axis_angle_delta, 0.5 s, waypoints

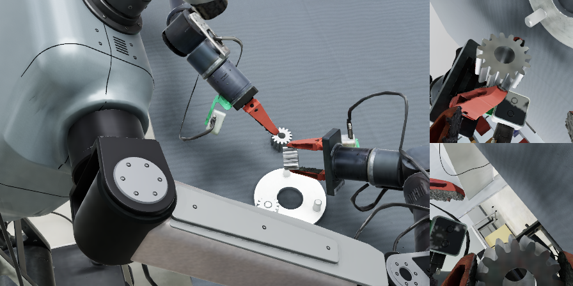R 319 -36 113, -69 60 -41, -2 -58 -82, 42. L 296 24 140, 50 -73 -47, 18 62 -77, 58. Camera -2 -611 1049, 17 56 -81, 96 -28 0

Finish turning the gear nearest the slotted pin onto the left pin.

right position: 0.7 0.5 0.8; rotation: -0.14 0.89 -0.43 5.1; gripper: 0.0
left position: 0.0 -0.6 -0.1; rotation: 0.03 -0.96 -0.26 3.4; gripper: 5.8
